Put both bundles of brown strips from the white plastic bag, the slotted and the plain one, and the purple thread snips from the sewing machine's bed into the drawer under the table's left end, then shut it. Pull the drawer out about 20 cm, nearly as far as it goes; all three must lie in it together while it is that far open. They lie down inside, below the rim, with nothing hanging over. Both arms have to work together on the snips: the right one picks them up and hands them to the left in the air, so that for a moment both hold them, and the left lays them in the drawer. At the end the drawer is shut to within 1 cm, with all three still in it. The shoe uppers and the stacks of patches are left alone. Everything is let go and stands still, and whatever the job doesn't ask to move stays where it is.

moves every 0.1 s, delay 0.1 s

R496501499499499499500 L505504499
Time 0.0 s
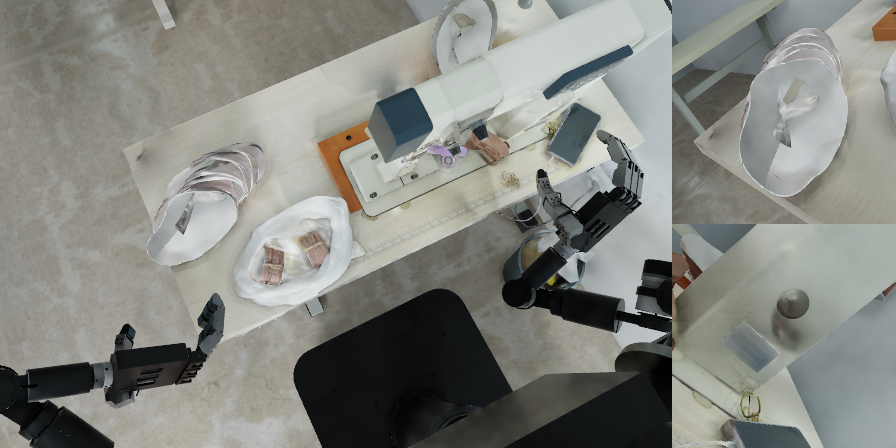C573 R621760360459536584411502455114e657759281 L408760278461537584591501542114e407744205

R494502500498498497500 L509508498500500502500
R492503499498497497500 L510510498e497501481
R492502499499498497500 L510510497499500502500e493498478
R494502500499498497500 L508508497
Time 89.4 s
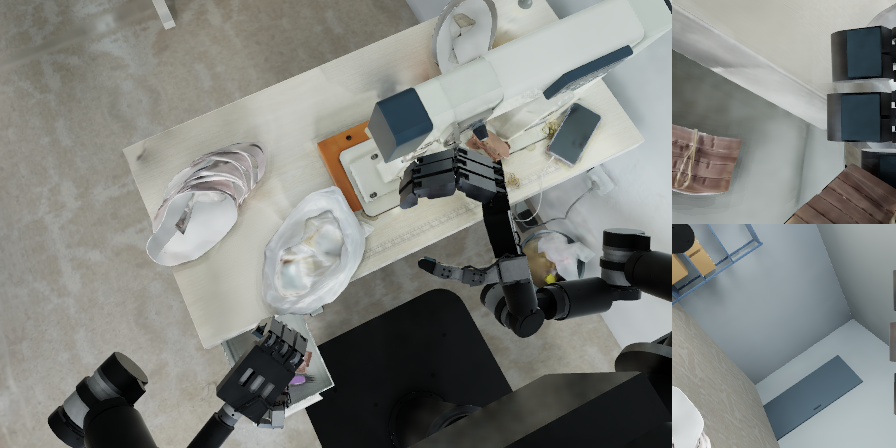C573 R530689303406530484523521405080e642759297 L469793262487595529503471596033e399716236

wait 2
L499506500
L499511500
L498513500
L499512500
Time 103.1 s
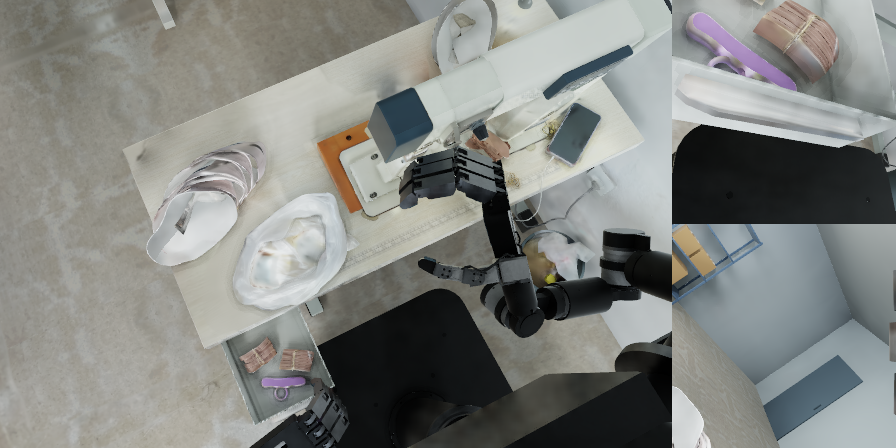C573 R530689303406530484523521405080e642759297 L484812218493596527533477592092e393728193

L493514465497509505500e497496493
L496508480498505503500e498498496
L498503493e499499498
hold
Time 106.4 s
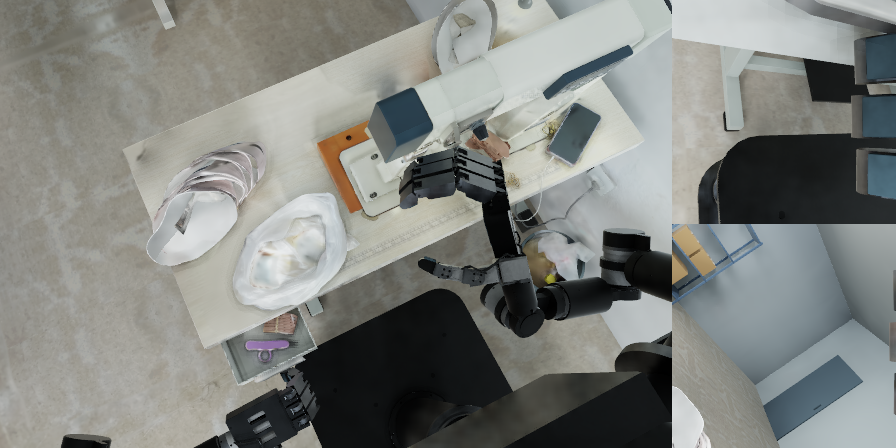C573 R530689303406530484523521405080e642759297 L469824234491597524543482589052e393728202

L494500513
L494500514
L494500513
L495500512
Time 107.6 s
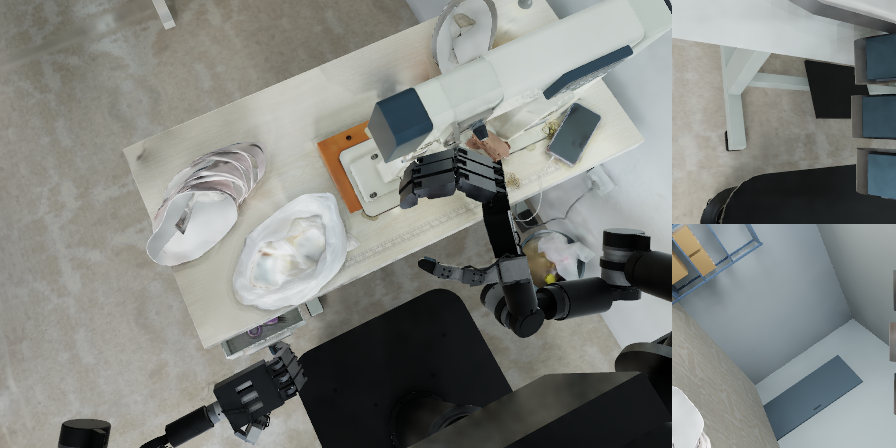C573 R530689303406530484523521405080e642759297 L462825250491597524543482589052e394727209

L495500512e503500510
L495499512e503500510
L495499513
L494500512
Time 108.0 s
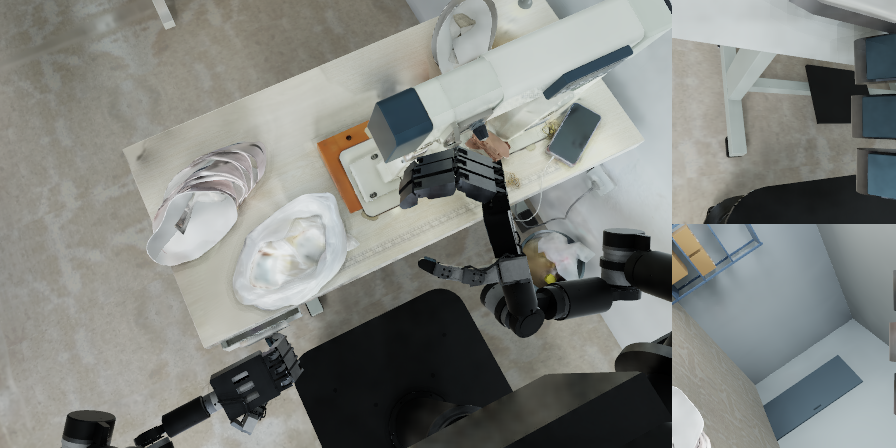C573 R530689303406530484523521405080e642759297 L459825254491597524543482589052e395728212

L494500512
L495500513
L496500510
L497499507
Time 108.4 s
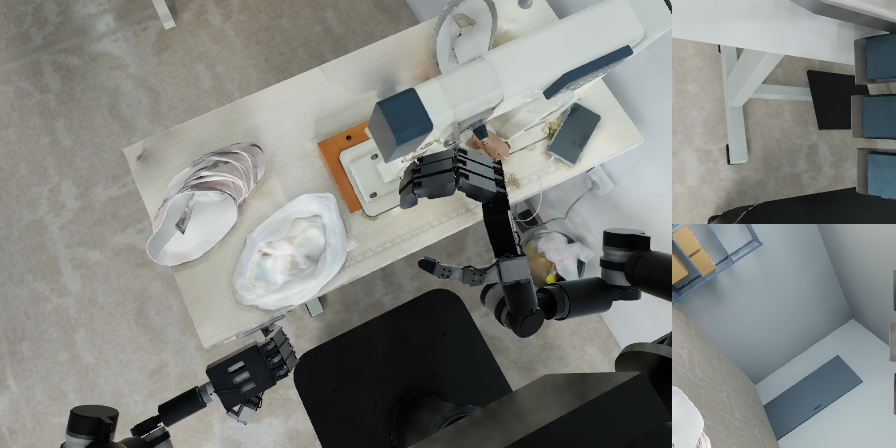C573 R530689303406530484523521405080e642759297 L457825259491597524543482589052e396728213

L498499504
L499500503
L502496496
L505492490
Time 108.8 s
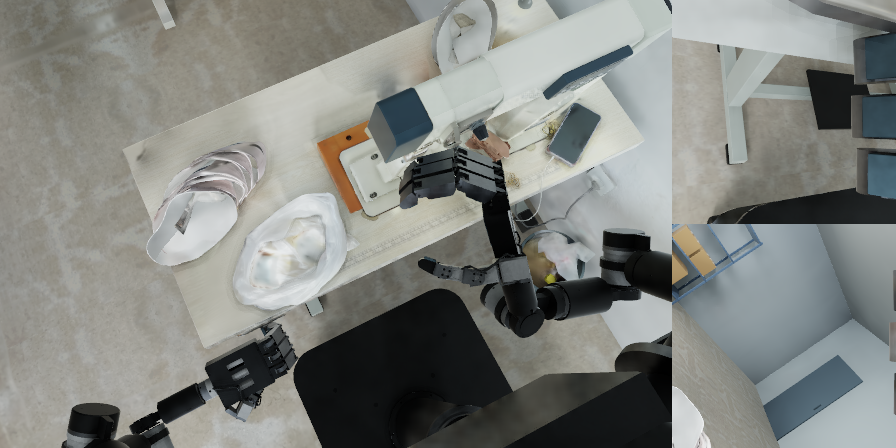C573 R530689303406530484523521405080e642759297 L457824259491597524543482588052e395726213

L507483484
L509475479
L510466475
L510461473
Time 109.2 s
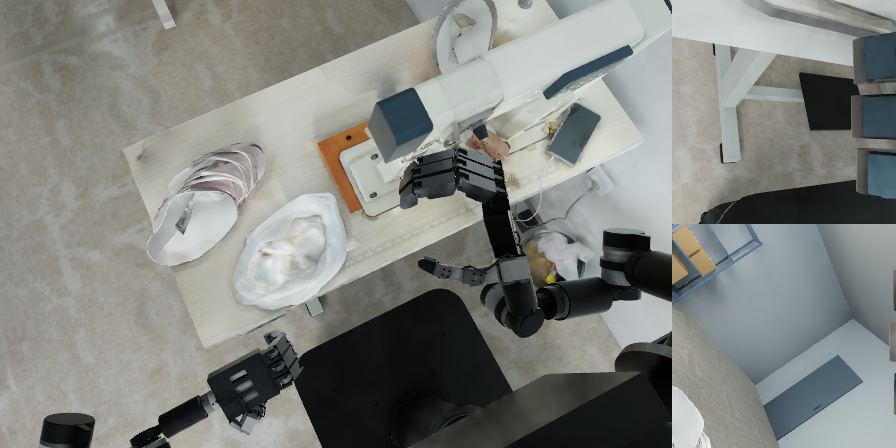C573 R530689303406530484523521405080e642759297 L462813251491596525542481589052e388718208

L510458474
L510457475
L505476486
L500495497
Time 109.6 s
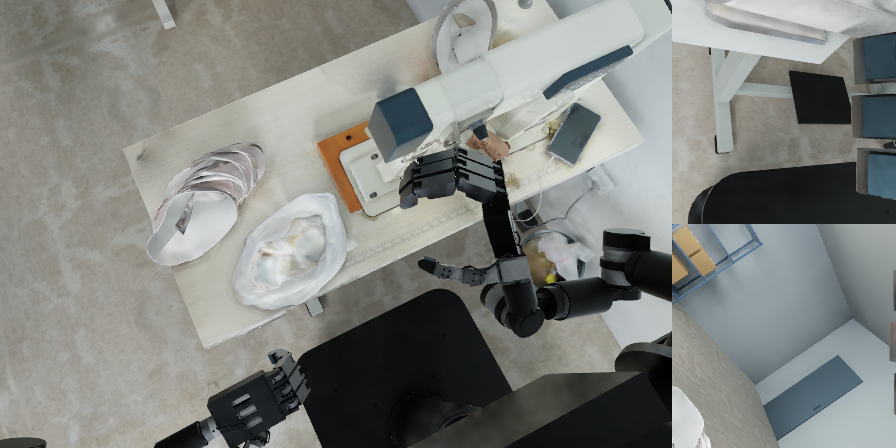C573 R530689303406530484523521405080e642759297 L466797241491597524543482588052e380706202

hold
hold
hold
hold
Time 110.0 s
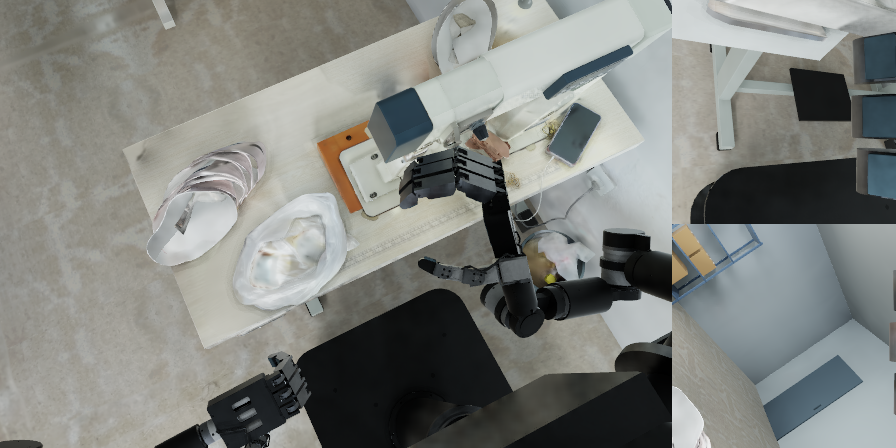C573 R530689303406530484523521405080e642759297 L466798241491597524543482589052e380705202

hold
hold
hold
hold
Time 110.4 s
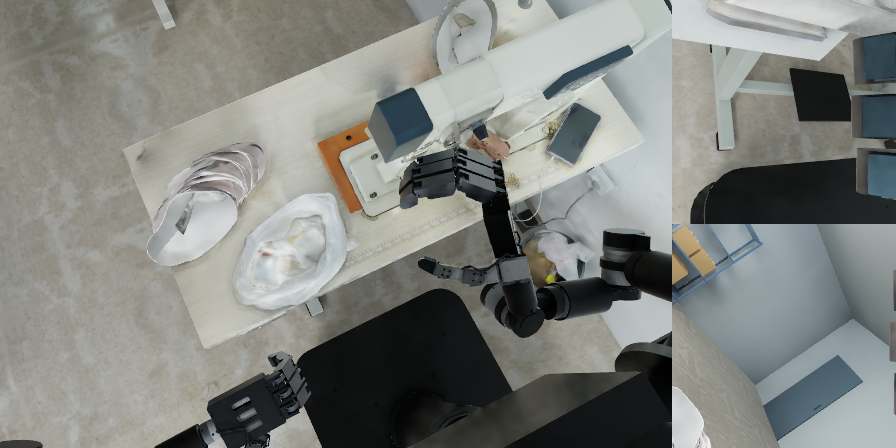C573 R530689303406530484523521405080e642759297 L466798241491597524543482589052e380705202

hold
hold
hold
hold
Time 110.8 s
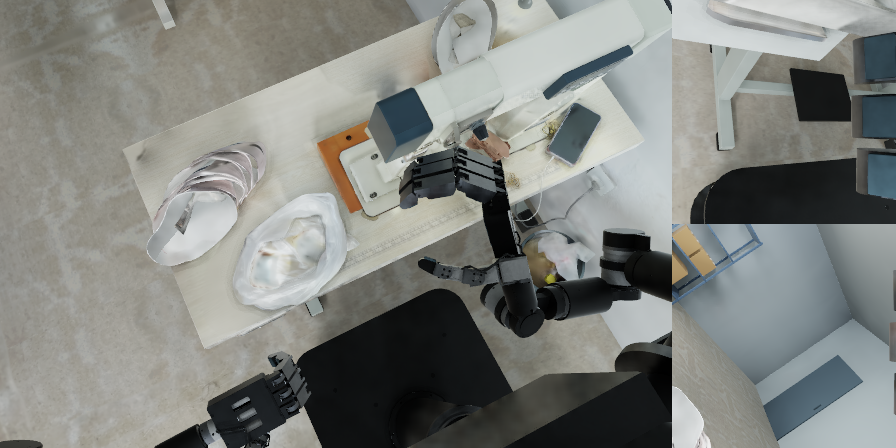C573 R530689303406530484523521405080e642759297 L466798241491597524543482589052e380705202

hold
hold
hold
hold
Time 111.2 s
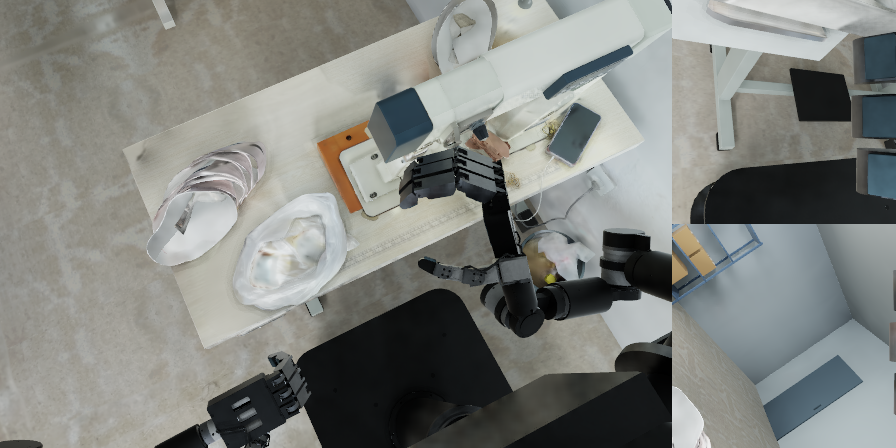C573 R530689303406530484523521405080e642759297 L466798241491597524543482589052e380705202

done
